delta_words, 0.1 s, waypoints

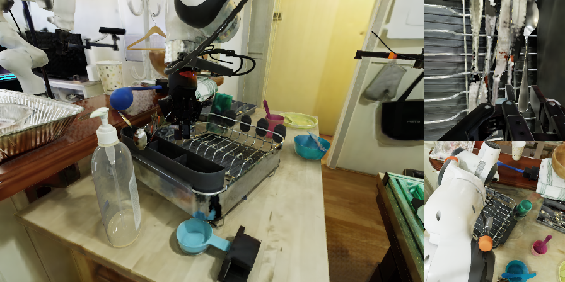R -67 235 508, 2 94 -35, -64 -26 -73, 21. Camera 380, 2 44 90, 100 -4 0

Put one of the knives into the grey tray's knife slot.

R left 11 down 47 near 5 tipaway 1 tipleft 1 close 1
